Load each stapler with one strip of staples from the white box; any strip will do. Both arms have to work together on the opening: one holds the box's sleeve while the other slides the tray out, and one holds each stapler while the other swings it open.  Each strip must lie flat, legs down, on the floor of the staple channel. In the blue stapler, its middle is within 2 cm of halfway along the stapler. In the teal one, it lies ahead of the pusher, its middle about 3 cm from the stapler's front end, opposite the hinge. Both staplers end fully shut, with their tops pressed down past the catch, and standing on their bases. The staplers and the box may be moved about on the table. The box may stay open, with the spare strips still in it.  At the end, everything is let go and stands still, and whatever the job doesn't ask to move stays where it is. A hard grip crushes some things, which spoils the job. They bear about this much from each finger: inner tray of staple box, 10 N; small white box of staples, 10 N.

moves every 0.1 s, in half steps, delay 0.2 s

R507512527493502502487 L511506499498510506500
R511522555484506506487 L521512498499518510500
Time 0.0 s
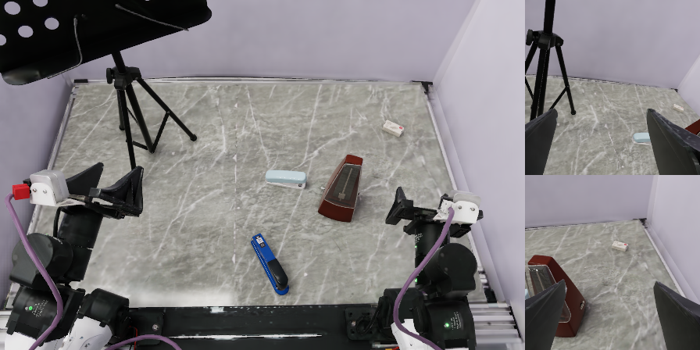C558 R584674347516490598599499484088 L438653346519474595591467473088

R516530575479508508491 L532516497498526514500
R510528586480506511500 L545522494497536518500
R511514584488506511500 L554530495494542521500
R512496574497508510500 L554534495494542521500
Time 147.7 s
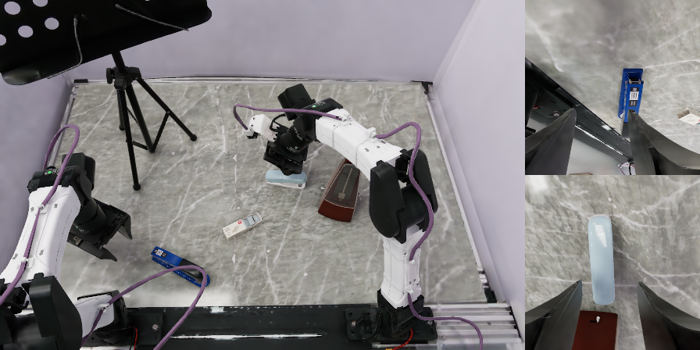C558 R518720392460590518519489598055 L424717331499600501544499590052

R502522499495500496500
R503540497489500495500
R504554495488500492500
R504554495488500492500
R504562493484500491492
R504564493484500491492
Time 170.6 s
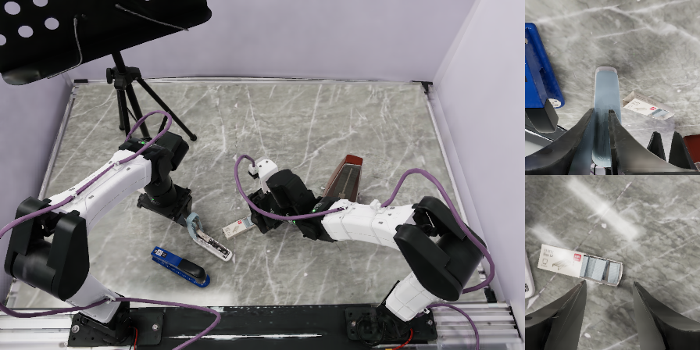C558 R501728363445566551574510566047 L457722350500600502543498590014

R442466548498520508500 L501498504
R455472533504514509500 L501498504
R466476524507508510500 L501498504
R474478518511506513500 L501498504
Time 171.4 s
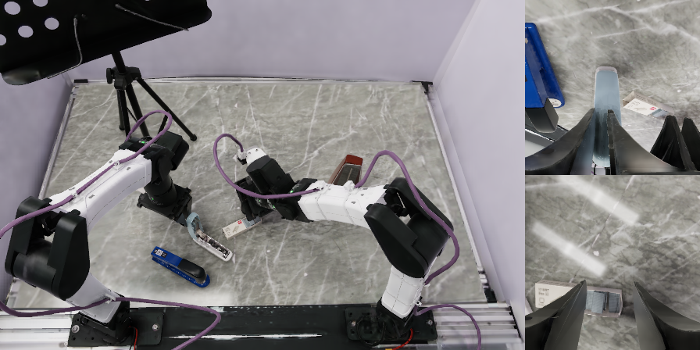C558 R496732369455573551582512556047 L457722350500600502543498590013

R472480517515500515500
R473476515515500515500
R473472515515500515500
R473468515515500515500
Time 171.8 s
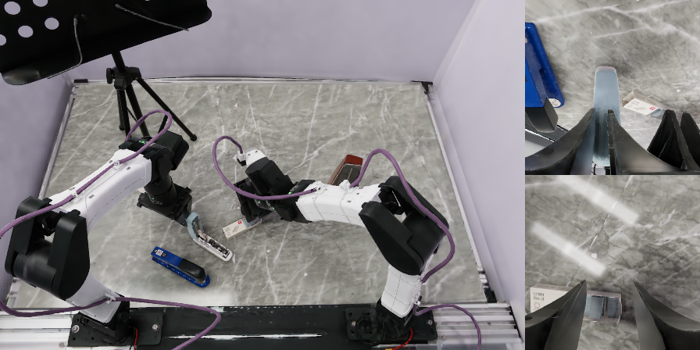C558 R496734369455573551582512555047 L457722350500600502543498590013

R473468515515500515500
R475468514513500514500
R475470514513500514500
R482474511509500511500
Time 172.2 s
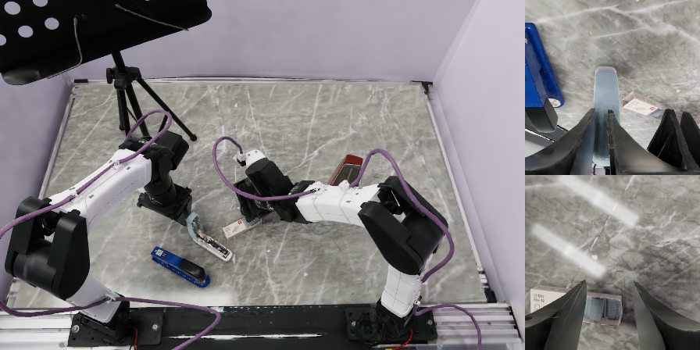C558 R495734370454572552582512556047 L457722350500600502543498590013

R487478511508502509500
R492482506505502506500
R497488503
R499490502
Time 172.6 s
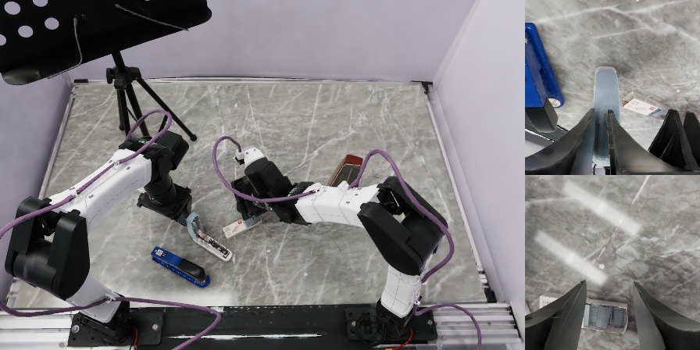C558 R493732371452569554582513556047 L457722350500600502543498590013

R499492502
R500492500
R500492500
R500492500
R500494500
R500494500
hold
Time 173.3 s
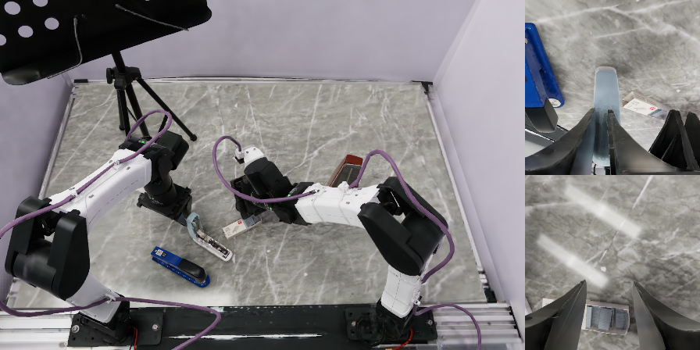C558 R493732371451568555582514556047 L457722350500600502543498590013

hold
hold
hold
R506494487501506496471
R510486474504512493471
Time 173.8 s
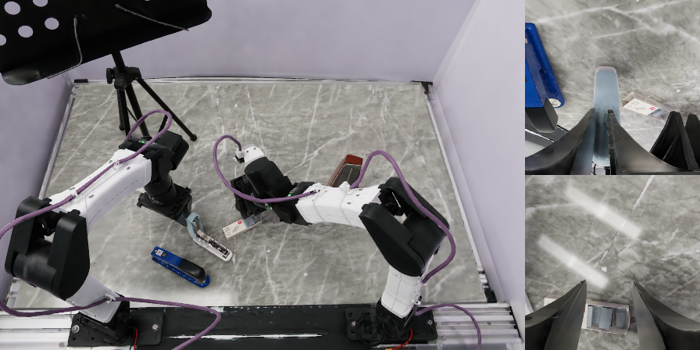C558 R493731371451567555582514556047 L457722350500600502543498590013

R507484475504512495478
R513492470504514493500
R522510473503516490500
R527522472499518487500
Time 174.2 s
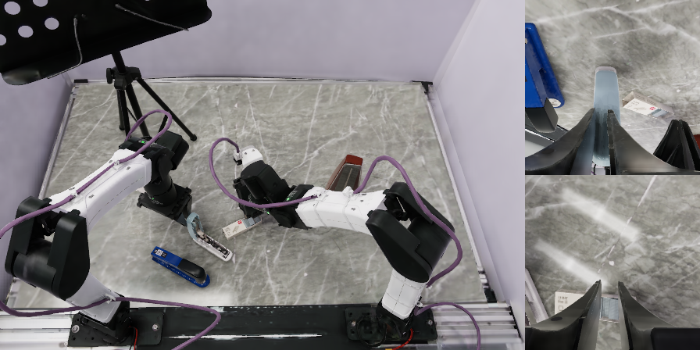C558 R492727368453566558583512554018 L457722350500600502543498590013

R524524476499514487500
R521522483499512489500
R522524488501512490500
R522528488501512490500
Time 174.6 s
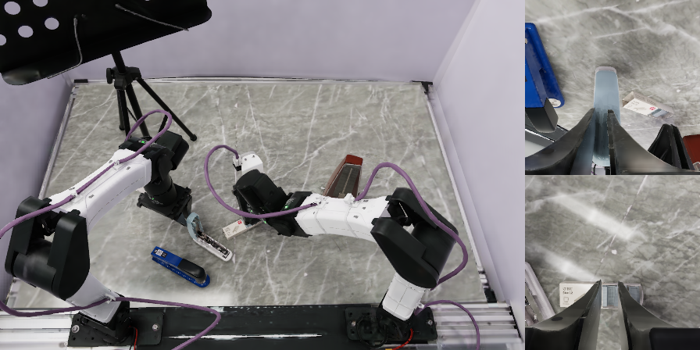C558 R493727365458567562587508549018 L457722350500600502543498590013

R520530483501512490500
R518530482501512490500
R518528489500510492500
R519526493500508492500
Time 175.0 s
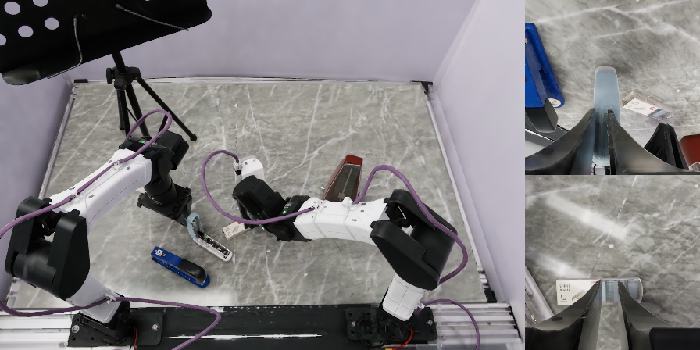C558 R494728363462567564589506546018 L457722350500600502543498590013

R518526497498506493500
R515524498498504493500
R513522498498504493500
R514522496498502493500
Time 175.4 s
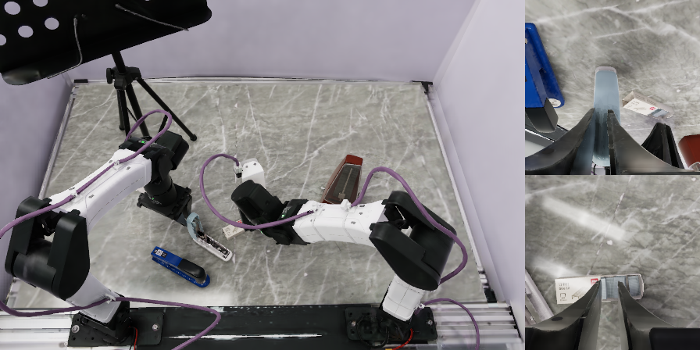C558 R494729362465566566590505543018 L457722350500600502543498590013

R514522496498502493500
R509520496497502495500
R505514497
R500510500
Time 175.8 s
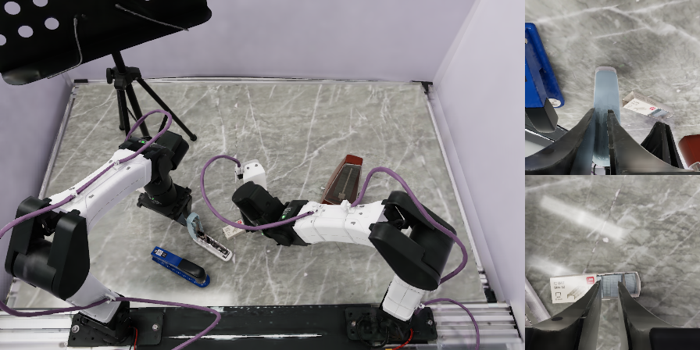C558 R495730362467567566591504542018 L457722350500600502543498590013

R500510500
R500510500
R500504500
hold
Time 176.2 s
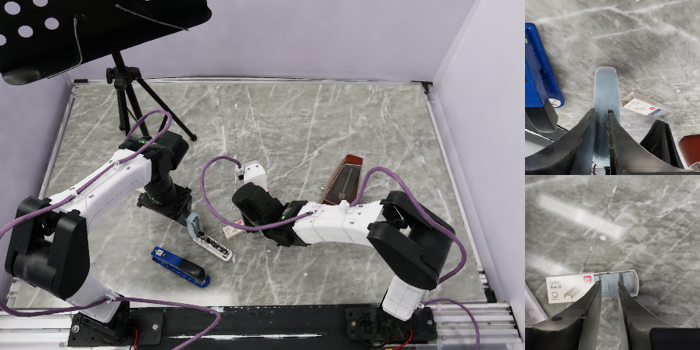C558 R496731362467567566591503541018 L457722350500600502543498590013

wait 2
R500506500498500499500
R501512498
R503518497497502497500
R503522497495502496500
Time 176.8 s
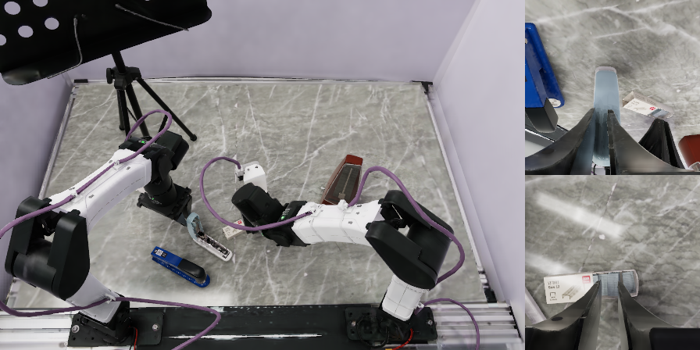C558 R496732362468568566591503541018 L457722350500600502543498590013

R503520497
R502518499496504499500
R501518498496504499500
R501516498
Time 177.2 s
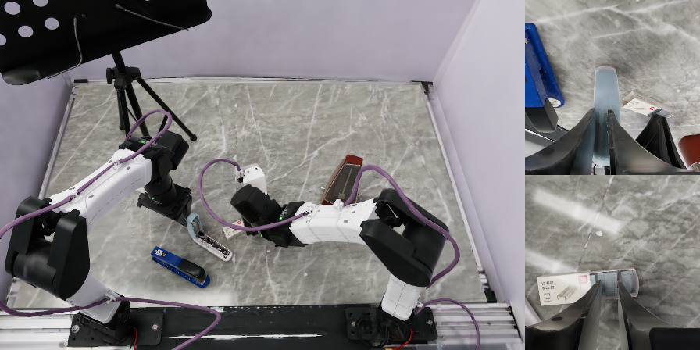C558 R496734361470570565591502541018 L457722350500600502543498590013

R502512499
R500504500
hold
hold
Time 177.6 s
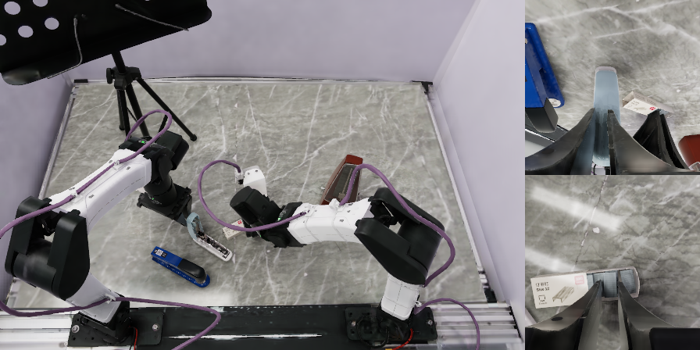C558 R497737361471571564592502539018 L457722350500600502543498590013

R500500500500500500495
R500500500500500500495
R500500500500500500493
R500500500500500500494
R500500500500500500495
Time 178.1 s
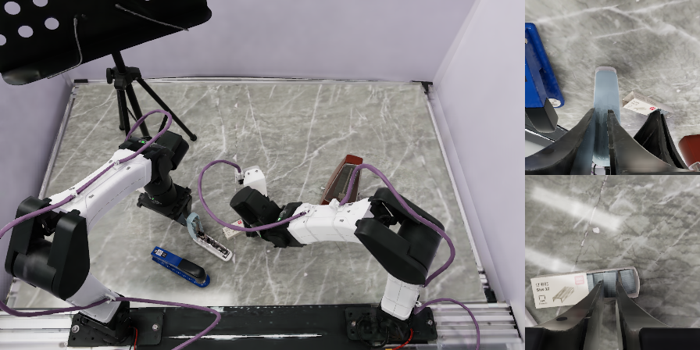C558 R497737361471571564592502539013 L457722350500600502543498590013

R500500500500500500495
R500500500500500500495
R500500500500500500495
R500500500500500500506
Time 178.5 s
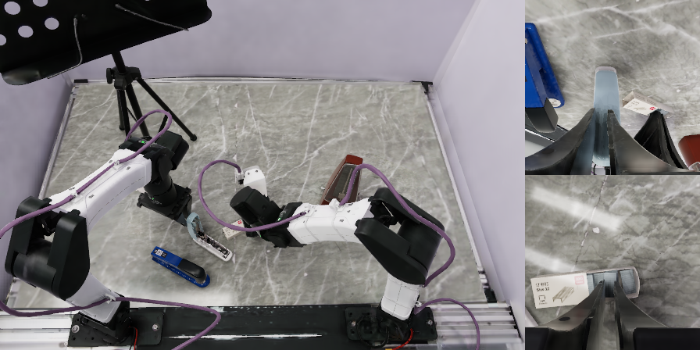C558 R497737361471571564592502539011 L457722350500600502543498590013

hold
hold
hold
R497482503503500505500
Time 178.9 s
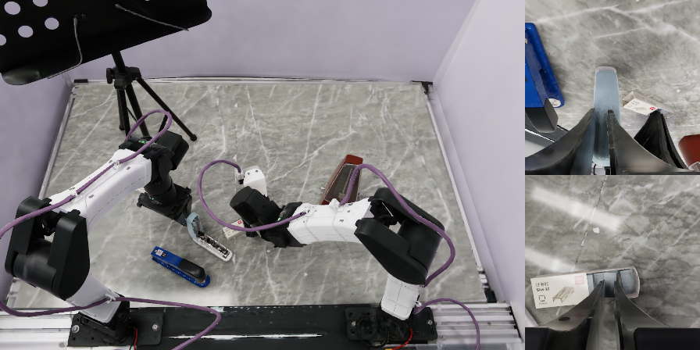C558 R497737361471571564592502539011 L457722350500600502543498590013

R493462504505500510500
R490442505508500515500
R488424507511500520500
R488428507511500518500
R490442505508500515500
R494464505505500510500
R495476503502500507500
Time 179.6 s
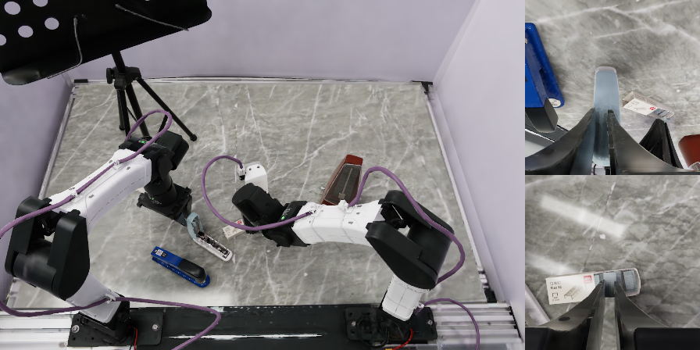C558 R496731362468568566592506539011 L457722350500600502543498590013

R483466487507484506500
R470456473508468507500
R458450457512452508500
R447448447514442510500
R441454444514438510500
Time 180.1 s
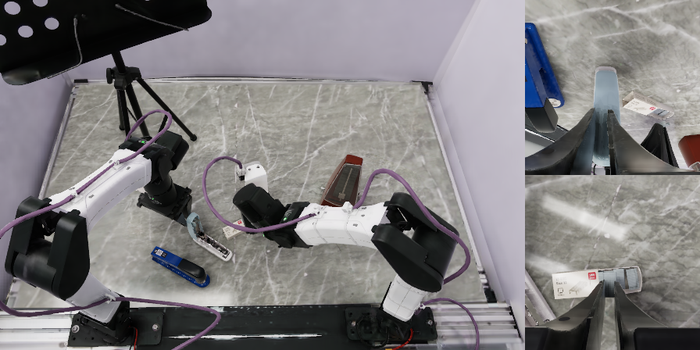C558 R495730361466567566591506541011 L457722350500600502543498590013

R440462441514436510500
R438468440514434510500
R438470440514434510500
R448470456512448510500
